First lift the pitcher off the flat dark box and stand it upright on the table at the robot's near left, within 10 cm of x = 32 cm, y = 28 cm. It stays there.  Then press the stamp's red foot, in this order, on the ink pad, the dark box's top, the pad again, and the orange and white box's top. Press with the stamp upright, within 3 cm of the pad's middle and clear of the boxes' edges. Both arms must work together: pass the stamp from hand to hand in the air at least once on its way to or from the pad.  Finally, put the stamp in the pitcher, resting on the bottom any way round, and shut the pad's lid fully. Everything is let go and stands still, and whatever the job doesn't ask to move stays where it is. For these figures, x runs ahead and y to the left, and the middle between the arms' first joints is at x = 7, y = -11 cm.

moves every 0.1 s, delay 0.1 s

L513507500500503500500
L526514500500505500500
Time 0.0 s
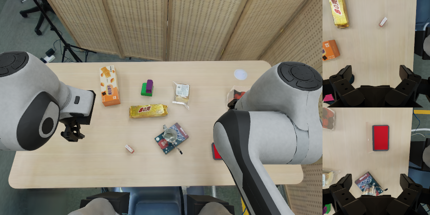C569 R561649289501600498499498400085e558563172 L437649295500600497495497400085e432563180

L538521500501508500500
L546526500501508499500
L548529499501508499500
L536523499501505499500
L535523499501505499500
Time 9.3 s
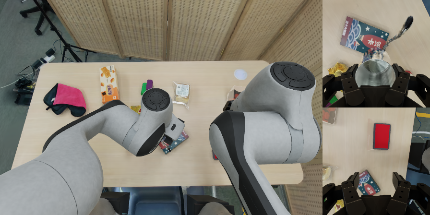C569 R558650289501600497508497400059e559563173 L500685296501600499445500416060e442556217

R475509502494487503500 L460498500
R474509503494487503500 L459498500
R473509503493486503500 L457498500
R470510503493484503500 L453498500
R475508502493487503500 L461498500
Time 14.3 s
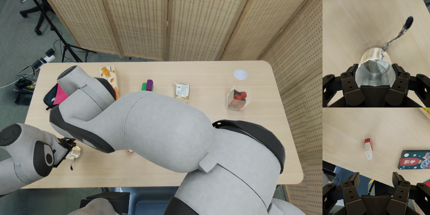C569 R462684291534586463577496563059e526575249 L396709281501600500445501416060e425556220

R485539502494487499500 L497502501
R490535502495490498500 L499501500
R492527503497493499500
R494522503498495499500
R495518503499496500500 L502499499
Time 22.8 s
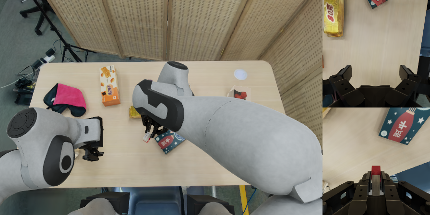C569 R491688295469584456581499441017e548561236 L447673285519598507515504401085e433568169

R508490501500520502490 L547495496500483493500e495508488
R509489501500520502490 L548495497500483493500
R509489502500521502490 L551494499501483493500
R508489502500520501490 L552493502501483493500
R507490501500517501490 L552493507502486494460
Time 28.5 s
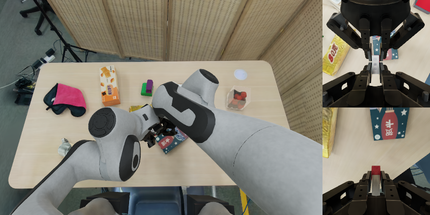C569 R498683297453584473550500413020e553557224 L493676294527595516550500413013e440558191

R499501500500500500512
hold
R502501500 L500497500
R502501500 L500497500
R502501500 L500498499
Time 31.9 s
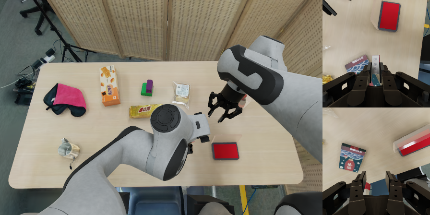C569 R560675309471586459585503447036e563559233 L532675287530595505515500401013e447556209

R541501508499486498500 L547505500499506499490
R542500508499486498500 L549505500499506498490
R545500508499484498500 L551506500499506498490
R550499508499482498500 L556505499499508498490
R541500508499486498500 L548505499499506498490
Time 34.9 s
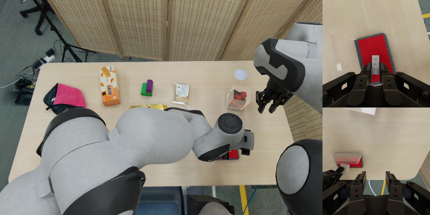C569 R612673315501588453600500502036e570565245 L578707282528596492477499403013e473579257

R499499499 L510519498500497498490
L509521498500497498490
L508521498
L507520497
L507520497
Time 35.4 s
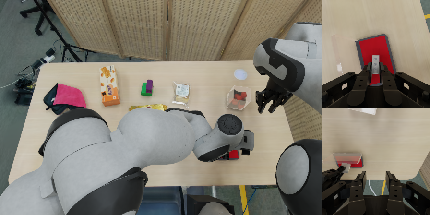C569 R612673315501588453600500502036e570565245 L578707282529595494477501403013e473580257

L507520497
L507520497
L507520497
L507520497
L507520497
L506520497
L506520497
L506520497
L506520497
L506520496
L506520497
L506520497
L506520497
L506520496
L506520496
L506520496
L506507497
L505493497
L504471498
L502449498
L498431499
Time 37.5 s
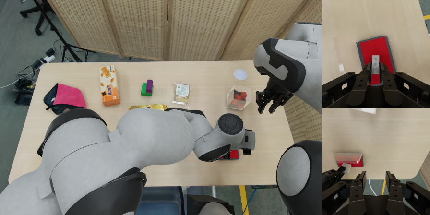C569 R612673315501588453600500501036e570565245 L579704282530595494477501403013e472578256

L494422500
L475433504
L457447507
L445472509
L439491510
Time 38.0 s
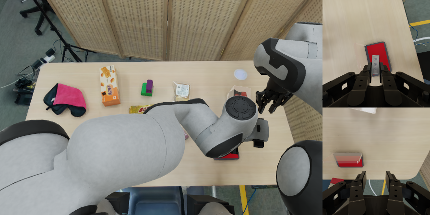C569 R612673315501588453600500501036e570565245 L575678285531595493478500402013e461567246

L440503509
L458506503
L461504503
L461501503
L456500505
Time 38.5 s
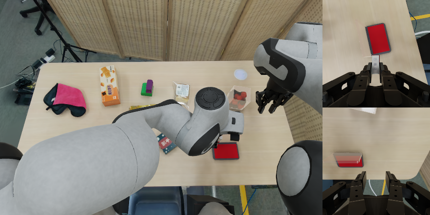C569 R612673315501588453600500501036e570565245 L557677289530595492479499402013e454561237

L464500505
L462500506
L461500506
L456500507
L464500506
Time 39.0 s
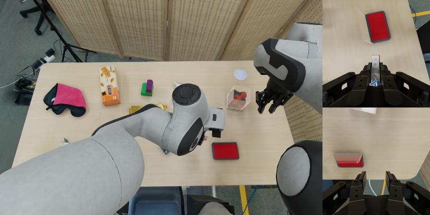C569 R612673315501588453600500501036e570565245 L543677292531595492479499402013e451558229

L462499507
L460499507
L455499509
L464500507
L464507507
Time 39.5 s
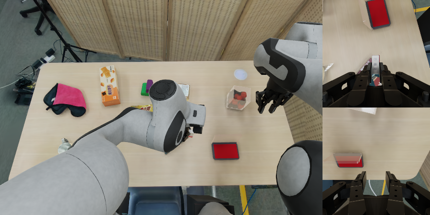C569 R612673315501588453600500501036e570565245 L529677296531595492479499402013e449557221

L464513506
L462519506
L470530505
L481540504
L491548503
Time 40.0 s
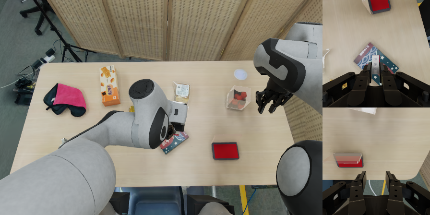C569 R612673315501588453600500501036e570565245 L515682298530595493479499402013e448557220

L500551502
L504549501
L507541501
L508532501
L509525501
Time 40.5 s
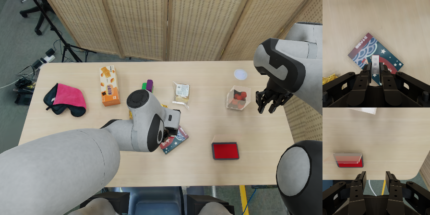C569 R612673315501588453600500501036e570565245 L512697298530595493480499402013e448558232

L509521502
L508518502
L508518502
L507517502
L507515502
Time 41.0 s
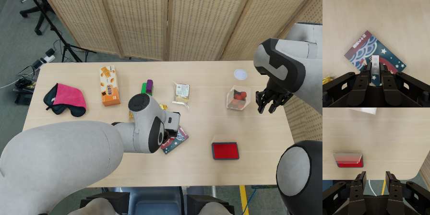C569 R612673315501588453600500501036e570565245 L513702298530595493480499402013e448560239

L507515503
L507515503
L507516503
L507514503
L506512503
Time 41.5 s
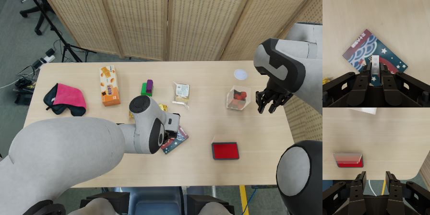C569 R612673315501588453600500501036e570565245 L513705298530595493480499402013e448561241

L506512503
L506512503
L506512503
L506512503
L506512503
L506512503
L506512503
L505497502
L505483502
L503459501
L502437501
L509424498
L516419494
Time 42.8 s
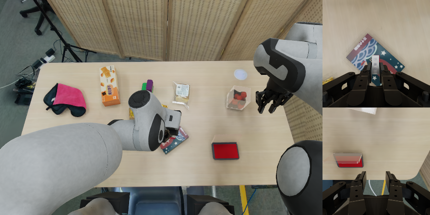C569 R612673315501588453600500501036e570565245 L514696298531595492478498402013e448559233

L528441489
L538464486
L546485484
L539498487
L541503490
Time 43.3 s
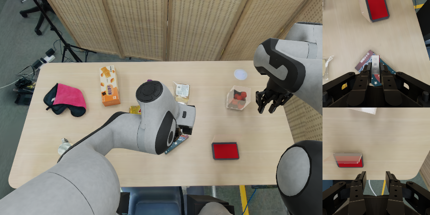C569 R612673315501588453600500501036e570565245 L524676294531595494477501403013e448556215

L544504494
L551505494
L546505496
L549505495
L551505495
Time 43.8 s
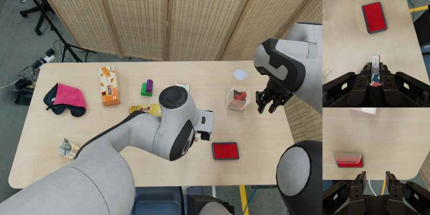C569 R612673315501588453600500501036e570565245 L536676290529595493477500403013e450557220

L556504494
L550504495
L552504494499498498490
L553504494499498498490
L558504493499497498490
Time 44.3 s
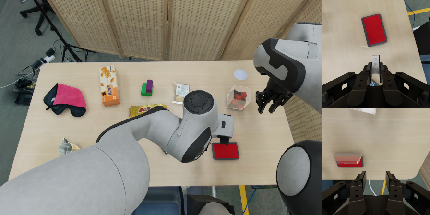C569 R612673315501588453600500501036e570565245 L550676287528596494476501403013e452559229

L551504495498497497490
L552505495498497497490
L553507495498497497490
L557508494499497497490
L550508495499497497490
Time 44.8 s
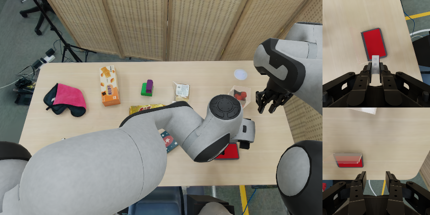C569 R612673315501588453600500501036e570565245 L565676283528596494476501403013e456562238

L544521496498497498490
L538533498499496498490
L536544500499496498490
L530552500499497498490
L524557500498497497490
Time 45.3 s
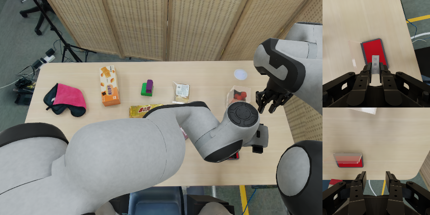C569 R612673315501588453600500501036e570565245 L576683281528596494476501403013e463568246

L518557501498497497490
L515551502499497497490
L514545502499497498490
L514531501500497498490
L514522500500497498490
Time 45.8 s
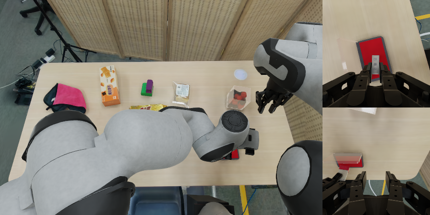C569 R612673315501588453600500501036e570565245 L578700281528596492476499403013e470575254

L513518499500497498490
L512517499500497498490
L511518499500497498490
L511520499500497498490
L511521499500497498490
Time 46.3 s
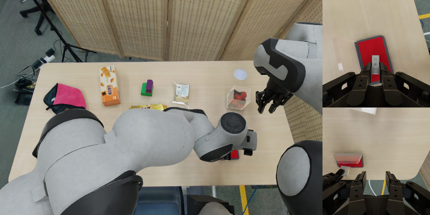C569 R612673315501588453600500501036e570565245 L578704281528596492476499403013e472578256

L511518499500497498490
L511518499500497498490
L511517499500497497490
L510518499500497497490
L510519499500497498490
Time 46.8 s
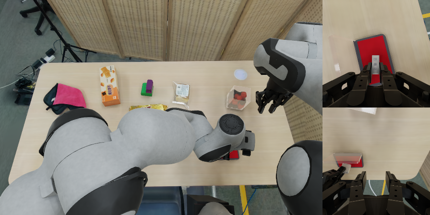C569 R612673315501588453600500501036e570565245 L579707281528596493476499403013e473580257

L509521498500497499490
L508521497
L507521497
L506521497
L506521497
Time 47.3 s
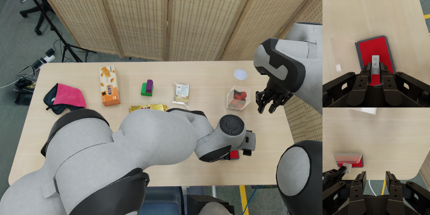C569 R612673315501588453600500501036e570565245 L579707282529596494477501403013e474580257

L506521497
L506521497
L506521497
L506521497
L505506497
L504491497
L503467498
L501444498
L496426501
L491418502
L478437509
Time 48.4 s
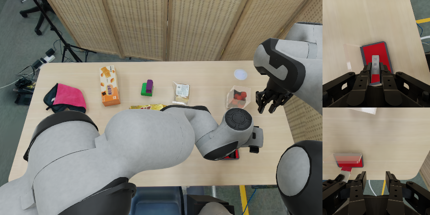C569 R612673315501588453600500501036e570565245 L580692283530595493478500402013e469574253

L467458514
L459479518
L465495513
L464502513
L464504513
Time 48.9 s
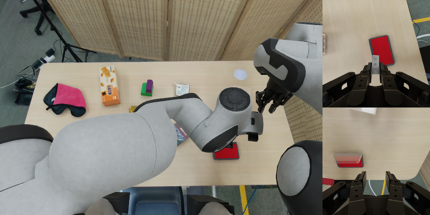C569 R612673315501588453600500501036e570565245 L570676290530595494479500402013e459565244

L461503516
L467502514
L465501515
L464501515
L461501517
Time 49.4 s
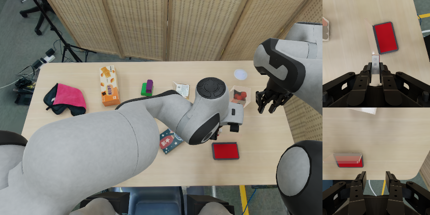C569 R612673315501588453600500501036e570565245 L557677297530595493479499402013e454563242

L467501514
L466501515
L465501516
L461501518
L467501515
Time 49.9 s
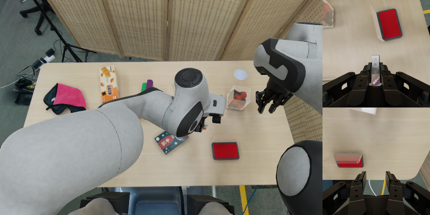C569 R612673315501588453600500501036e570565245 L544677304530595493479499402013e451561239

L466501517
L465501518
L461501520
L467501517
L466501518
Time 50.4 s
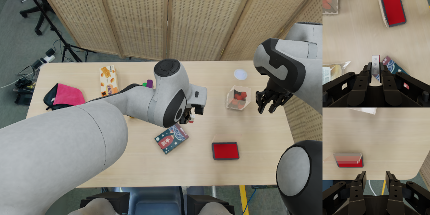C569 R612673315501588453600500501036e570565245 L531677312530595493479500402013e448560237

L466501518
L462501520
L469501516
L467502517
L466502518
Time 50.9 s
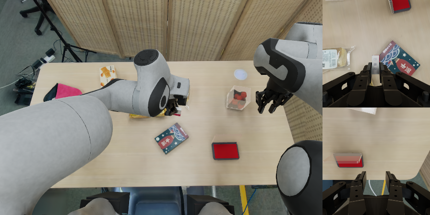C569 R612673315501588453600500501036e570565245 L518677320530595493479500402013e445559237

L463502521
L469502517
L469501519
L469501520
L465500524
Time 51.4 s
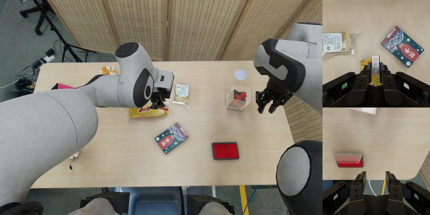C569 R612673315501588453600500501036e570565245 L504677327529595494479500402013e443559237

L472500521
L470501523
L470502524
L466503527
L472505524
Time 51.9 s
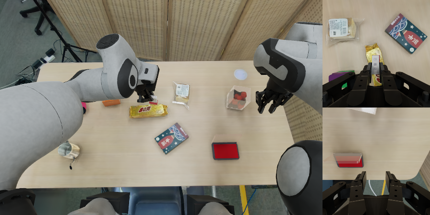C569 R612673315501588453600500501036e570565245 L491676334530595494480501402013e440559238

L470507526
L468508527
L464508530
L470508526
L469509527
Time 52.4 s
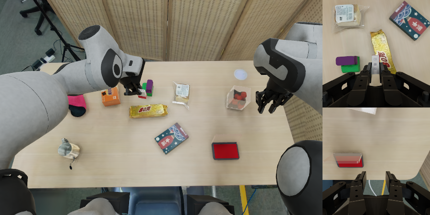C569 R612673315501588453600500501036e570565245 L478675341530595495480501402013e437560242

L468509528
L464509530
L470509527
L468509528
L467510529
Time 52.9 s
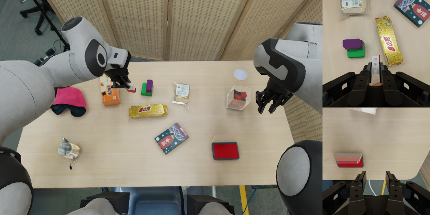C569 R612673315501588453600500501036e570565245 L466675349530595495480501402013e433562246

L463510531
L469510527
L467511528
L466511529
L462511532
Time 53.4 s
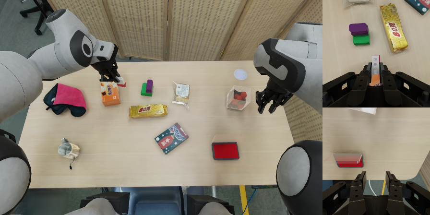C569 R612673315501588453600500501036e570565245 L453675357531595495480501402013e429565251

L468511528
L466512529
L465514529
L461514532
L467514528
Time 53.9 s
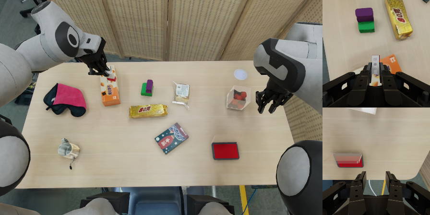C569 R612673315501588453600500501036e570565245 L440674365531595495479501402013e425568257

L473528524
L479541521
L483549518
L488553515
L492551514
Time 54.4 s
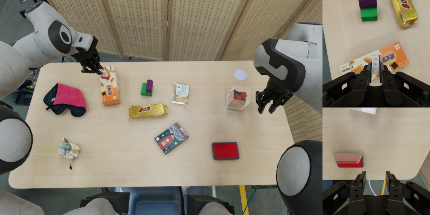C569 R612673315501588453600500501036e570565245 L431681370531595493479500402013e421574264

L495540511
L497531510
L497525509
L497523509
L497525509
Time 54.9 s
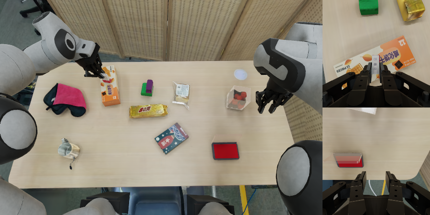C569 R612673315501588453600500501036e570565245 L431690371532594493479499402013e419578268

L497527508
L497528508
L498525507
L498524507
L498524507
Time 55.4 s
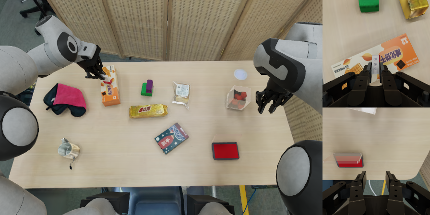C569 R612673315501588453600500501036e570565245 L430694371532594493479500402013e418580270

L498524507
L498525507
L498526506
L498523506
L498522506
